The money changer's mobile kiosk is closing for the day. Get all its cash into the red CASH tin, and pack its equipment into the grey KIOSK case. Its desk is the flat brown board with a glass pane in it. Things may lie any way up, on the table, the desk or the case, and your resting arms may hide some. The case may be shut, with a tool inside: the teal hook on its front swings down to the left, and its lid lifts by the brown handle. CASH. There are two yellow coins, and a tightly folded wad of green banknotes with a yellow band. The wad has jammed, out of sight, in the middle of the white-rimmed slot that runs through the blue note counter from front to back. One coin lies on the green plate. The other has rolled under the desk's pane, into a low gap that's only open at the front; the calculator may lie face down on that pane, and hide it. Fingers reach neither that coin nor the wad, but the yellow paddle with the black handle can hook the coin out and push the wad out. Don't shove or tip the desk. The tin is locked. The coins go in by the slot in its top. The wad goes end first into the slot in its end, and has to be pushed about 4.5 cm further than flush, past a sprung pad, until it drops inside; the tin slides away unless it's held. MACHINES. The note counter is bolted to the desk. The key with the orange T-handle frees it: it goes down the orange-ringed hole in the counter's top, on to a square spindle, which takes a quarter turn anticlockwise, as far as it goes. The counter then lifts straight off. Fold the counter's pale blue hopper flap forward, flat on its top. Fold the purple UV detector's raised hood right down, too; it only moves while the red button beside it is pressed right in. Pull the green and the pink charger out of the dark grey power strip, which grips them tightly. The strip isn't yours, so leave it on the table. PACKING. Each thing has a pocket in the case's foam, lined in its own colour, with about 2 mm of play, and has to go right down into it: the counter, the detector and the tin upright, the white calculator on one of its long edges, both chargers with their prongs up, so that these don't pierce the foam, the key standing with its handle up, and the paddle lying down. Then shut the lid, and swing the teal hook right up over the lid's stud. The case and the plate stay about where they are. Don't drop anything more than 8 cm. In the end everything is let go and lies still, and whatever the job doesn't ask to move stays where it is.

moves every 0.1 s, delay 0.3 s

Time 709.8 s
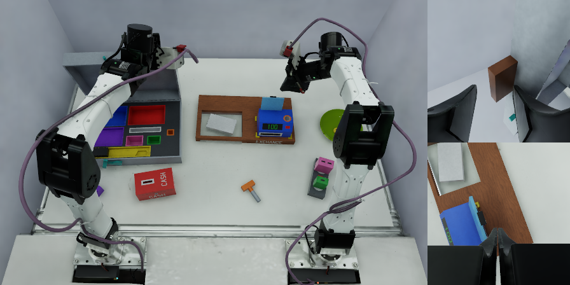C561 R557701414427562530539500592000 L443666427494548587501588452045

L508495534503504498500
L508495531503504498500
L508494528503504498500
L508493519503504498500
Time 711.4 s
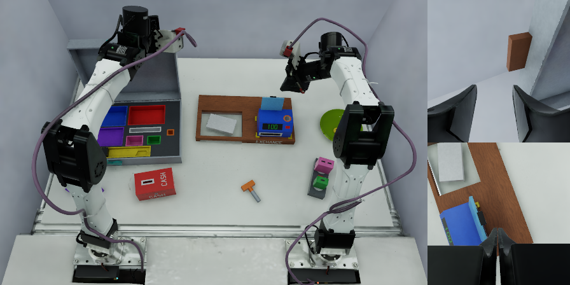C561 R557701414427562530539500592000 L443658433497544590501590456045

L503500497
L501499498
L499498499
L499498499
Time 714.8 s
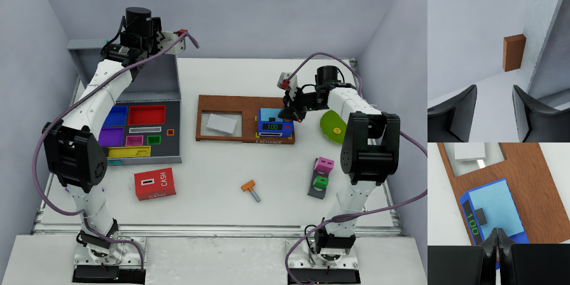C561 R556717398427561531538499592000 L445659432497545589501589455045

R501507491
R501498491497501499500
R502487491497501499500
R502478491496501499500
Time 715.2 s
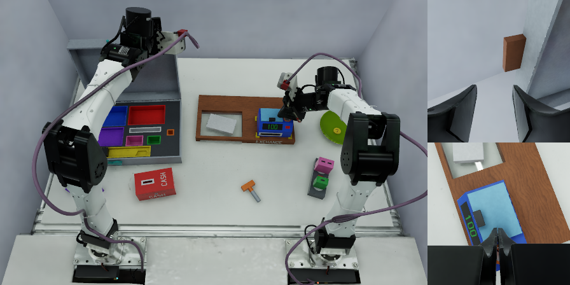C561 R556717399427560532538498592000 L445659432497545589501589455045

R502468492497501499500
R501468496
R500472499
R500480498
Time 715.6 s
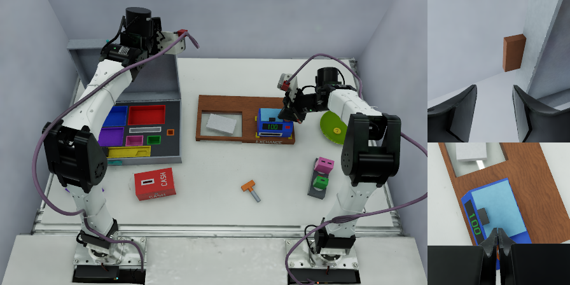C561 R556717396427562530539501592000 L445659432497545589501589455045

R500486499
R500486500
R500486501
R500486502
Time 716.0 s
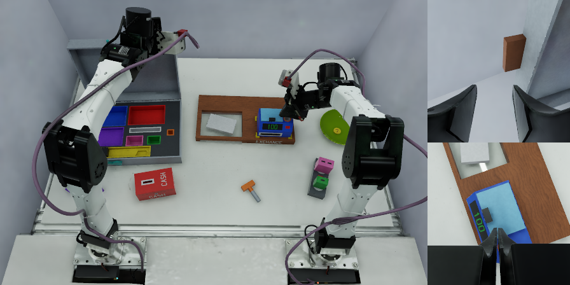C561 R556713396427562530539501592000 L445659432497545589501589455045

R500488502
R500493501
hold
R500502499
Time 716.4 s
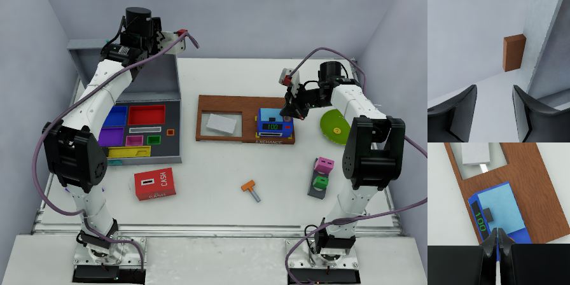C561 R556710396428562531539500592000 L445659432497545589501589455045

R499503500
R499502500
R500502500
R500502500
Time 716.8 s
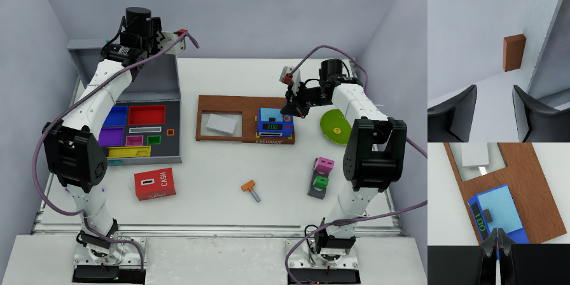C561 R556709396428562531539500592000 L445659432497545589501589455045

R500502500
R499502500
R500502500
R500502500
R487498501498499497540
R473494502497498494540
R461497503496497490540
R453504503495497488540
R458516501493499487540
R463526500491501486530
R465529501491502486509
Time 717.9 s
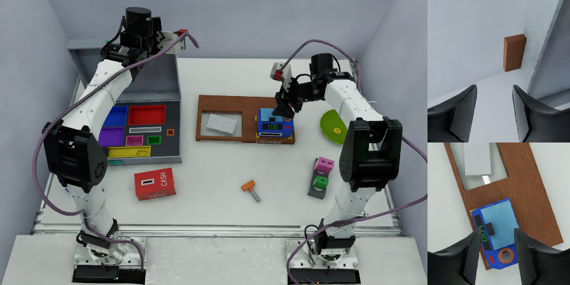C561 R545705398430566529535496594055 L445659432497545589501589455045

R464527503492501486500
R464528503493501486500
R468528503494501487500
R474528501494501488500
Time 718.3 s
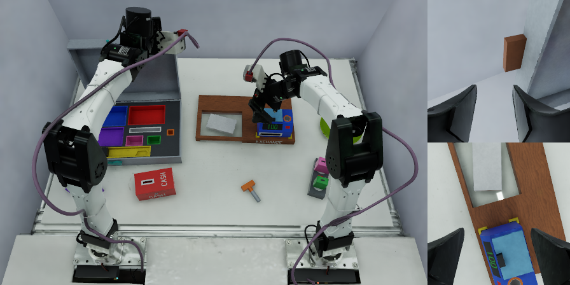C561 R532710398438575522532499595085 L445659432497545589501589455045

R480525500495501490500
R486523501496501491500
R490521500497501493500
R492519500498501494500
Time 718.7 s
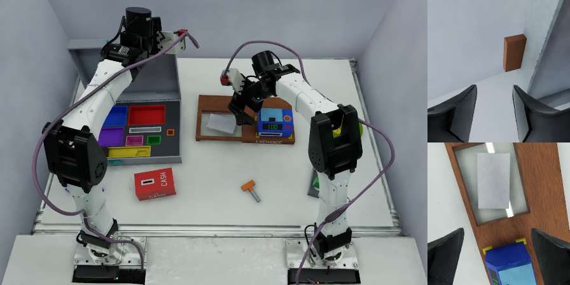C561 R522717400445582518531500595085 L445659432497545589501589455045

R493517499498501495500
R492515500499500496500
R492514502499500496500
R492514502499500497500
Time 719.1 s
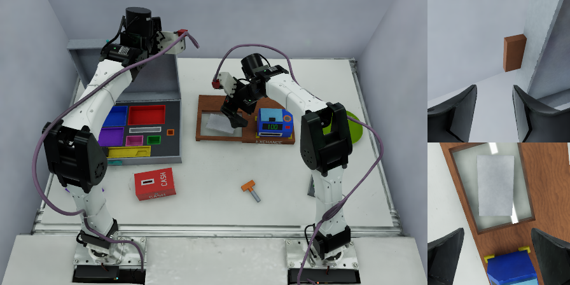C561 R519721399449584516531501595085 L445659432497545589501589455045

R491515502499500497500
R493513500499499497500
R494510501
R496507501
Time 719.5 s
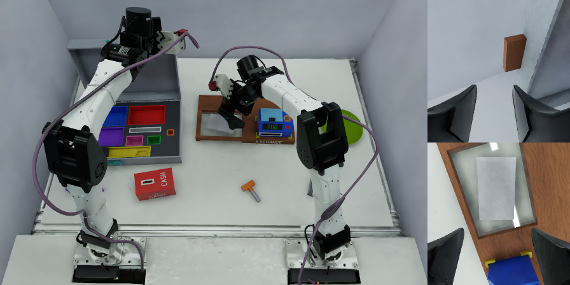C561 R518723400451586516532501595085 L445659432497545589501589455045

R497506501
R497507500
R498507500
R498506500
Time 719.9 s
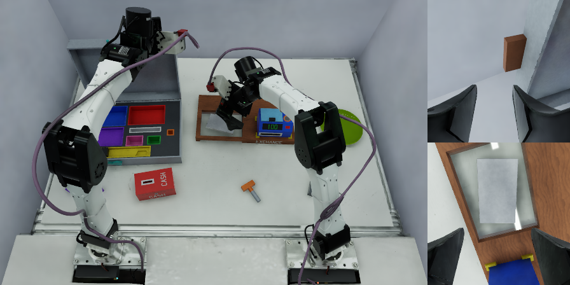C561 R517724400451586515531501595085 L445659432497545589501589455045

R498505500
hold
hold
hold
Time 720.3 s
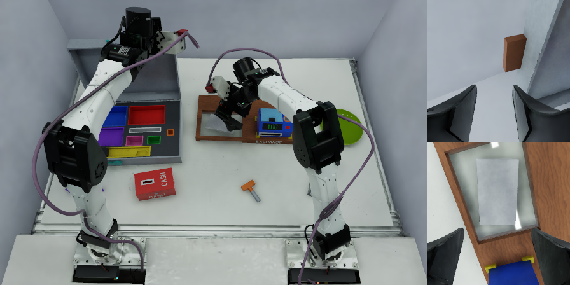C561 R516726400452587515531501595085 L445659432497545589501589455045

hold
R500503499
R499506499
R498511499
R497515499
R496520500
R496523500
R497519500
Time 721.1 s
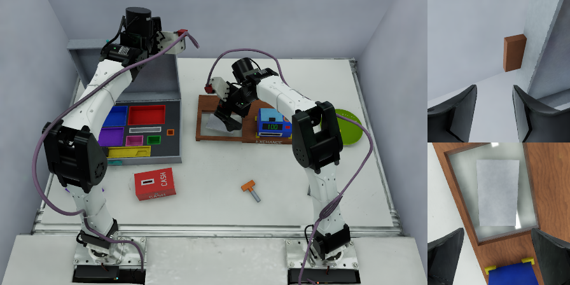C561 R516726400452587515531500595085 L445659432497545589501589455045

R498517501
R498514501
R497515501
R498514500
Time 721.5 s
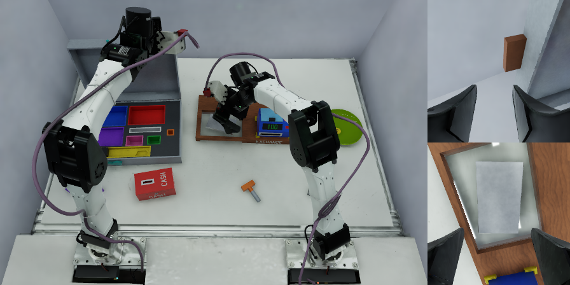C561 R515731400453587514530501595085 L445659432497545589501589455045

R498515499
R498515499
R498514499
R499512499
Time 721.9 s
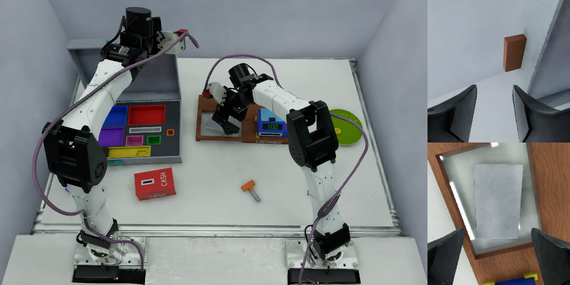C561 R514733401453587515530500595085 L445659432497545589501589455045

R500509499
R500507498
R500507498
R501507498
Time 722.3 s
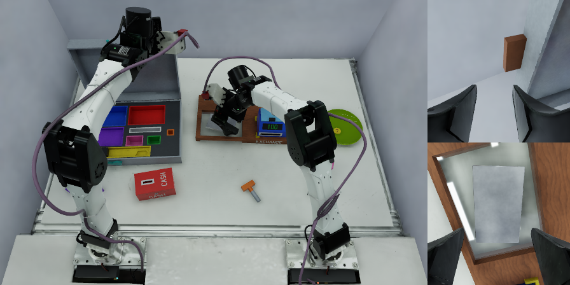C561 R514735401452587515530500596085 L445659432497545589501589455045

R500506498
R500503500500501500461
R500501499500500500461
R500501499500500500472
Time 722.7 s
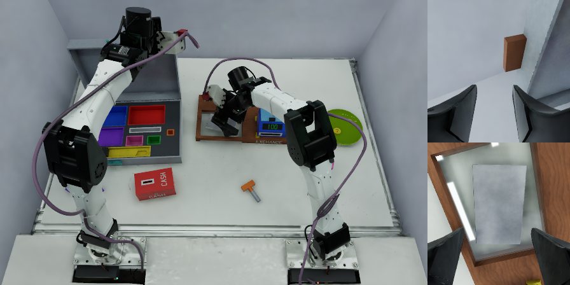C561 R514736401452587515530500595085 L445659432497545589501589455045

R500500499500500500488
R500500499500500500488
R500500499500500500488
hold
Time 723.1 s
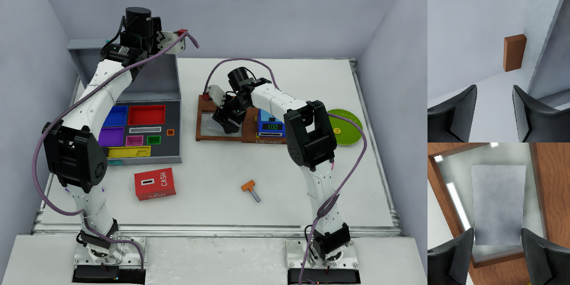C561 R514736401452587515531500595059 L445659432497545589501589455045

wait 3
R500498499 L500485499499501500495
R500495499 L500471499499501500495
R500488499 L503470488497504501492
R500480499 L507490478493506504492
R496473496497499501490 L510528467485510507492
R491466493496499503490 L513541458484512508495
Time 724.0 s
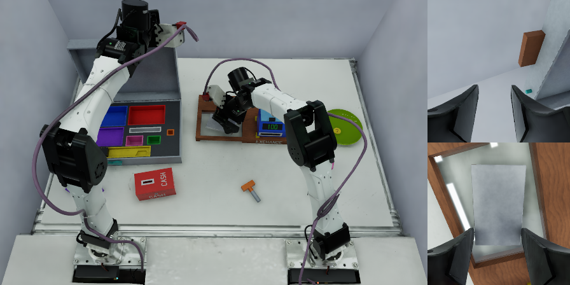C561 R514736401452587515531500595059 L445644431498537593504593463039

R487460493495499505490 L515541454485514508500
R479460491493499509490 L516536454488514507500
R474461487491498512490 L516534456489514506500
R469463484489498514490 L516537457489514507500
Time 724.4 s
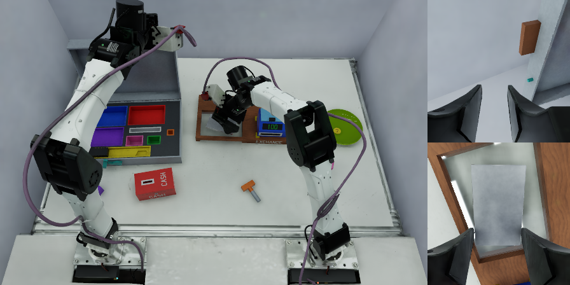C561 R513733399453587512531503595059 L446649421503546589494589454031

R467467480486498515490 L517538458489514507500
R466470478485498515490 L517539458489515507500
R466472477484498516490 L516539458489515507500
R467473477483498516490 L515541457488514507500
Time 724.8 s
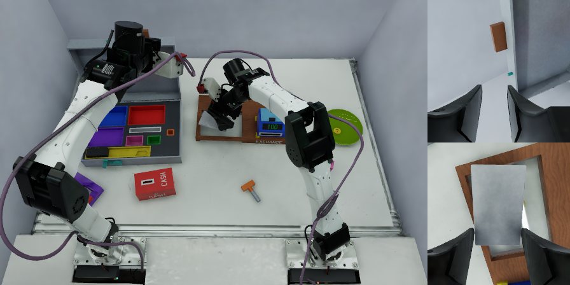C561 R505724396445583506529512595059 L449654408511552585484585450031

R467471477484498516490 L515541455488514507500
R466469479484498516490 L515543455487514508500
R466467478484497516490 L514545454486514508500
R465466478484497517490 L513545454486514509500
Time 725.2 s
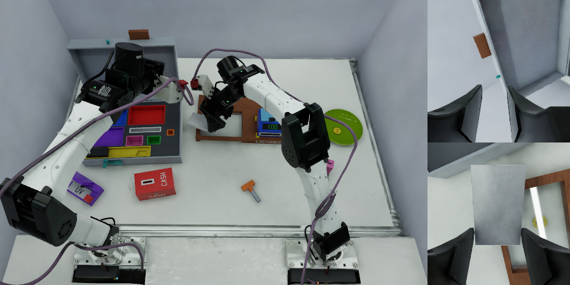C561 R496720391435576496526527593059 L452660396518556581474582450031

R467467477484497517490 L512547453486514509500
R467467476483497517490 L510552458487512508500
R467466479484497517490 L508553464487510508500
R469467483486498516490 L506553472488508507500
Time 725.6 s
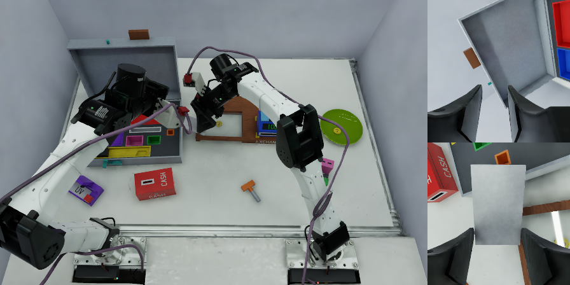C561 R487715386427567486521541589059 L456666383525561575463578449031

R475470486489498514490 L506546479489507506500
R479471490492498513490 L504542485491505505500
R482474494494498512490 L503536490493503503500
R484476495495498512490 L503533493494502502500
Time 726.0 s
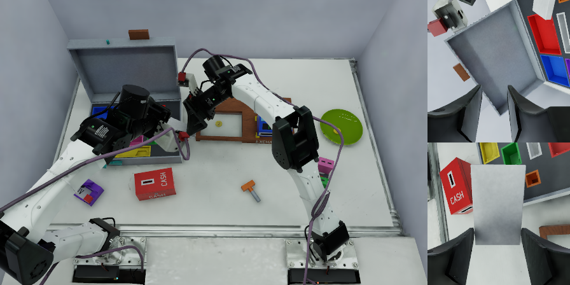C561 R479710380421557477516554582059 L458676375528567569455573448031

R486477496496498511490 L503530495495502502500
R488479496496498510490 L503527496496502502500
R489481495496497509490 L503526496496502502500
R490482495496497508490 L503526496496502501500
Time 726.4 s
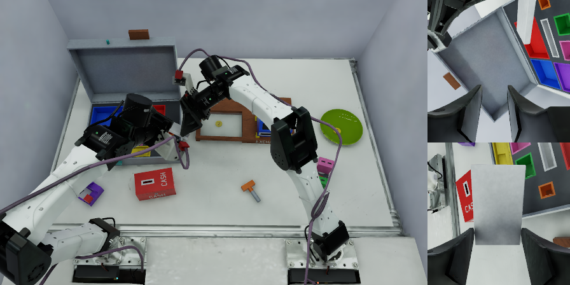C561 R476707379418551475513559580059 L458681373527569567453571447031

R490482495496497508490 L503526495496502502500
R492483496497497508490 L503524495496502502500
R493484498499497508490 L503521495496502502500
R495484500500498507490 L502518496496502502500
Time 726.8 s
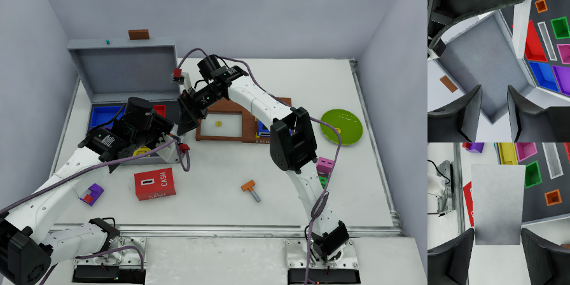C561 R474706377417548473511562577059 L458684373528568567453571447031

R496485500500498506490 L501517495495502502500
R497486499500498506490 L501518495495502502500
R497486498500497506490 L501519494495501502500
R497487499500498505490 L501517495495501502500
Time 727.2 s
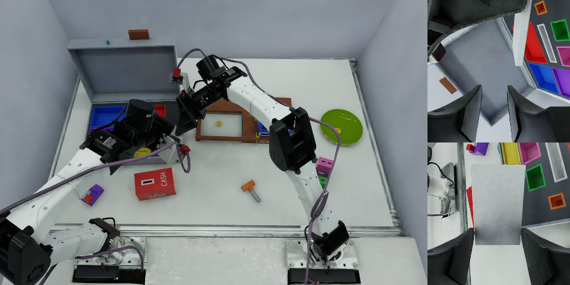C561 R473705377416547473510563577059 L458685373528568568453571448031

R498489499500498504490 L501512496496501501500
R499491501 L501507498
R499493502 L500506499
R500495502 L500505499
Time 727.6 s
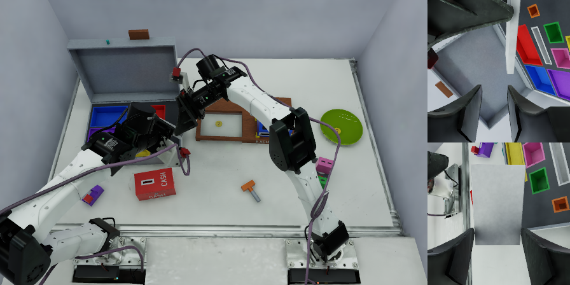C561 R472704376415543471507564576059 L458688372528570566452570447031

R501499502 L499504499
R502501502 L499502499
R502501501
R502502501
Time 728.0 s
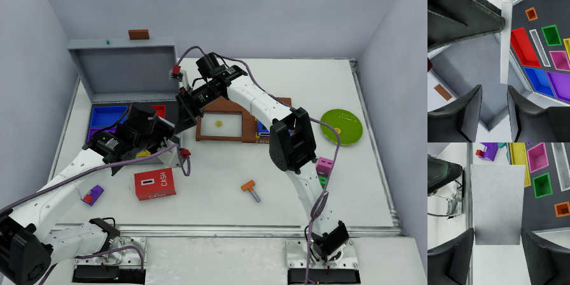C561 R471702377414542471505564577059 L459689372529571565451569446031

R502503500
R502503500
R502503500
R502503501
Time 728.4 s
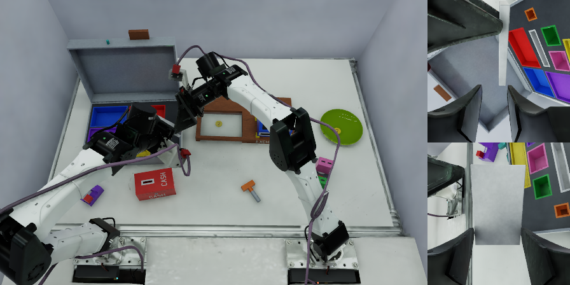C561 R471701377414541471505564577059 L459689372529571564451569446031

R501503500
R501503500
R500502500
R500502501
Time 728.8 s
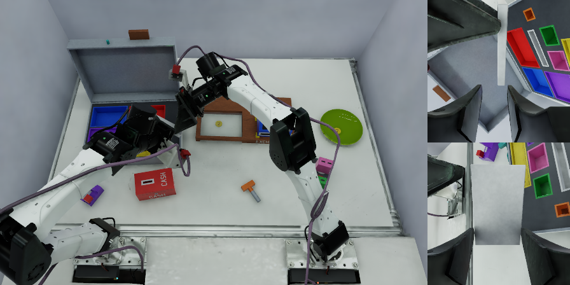C561 R471701376414542471505564577059 L459690372528571564451568446031

R500502500 L498501500
R500502500 L496502499500500501500
R500502501 L495504498
R501502501 L494503497499500501500
R500502501 L495501497
R500502500 L496498499
L498500502
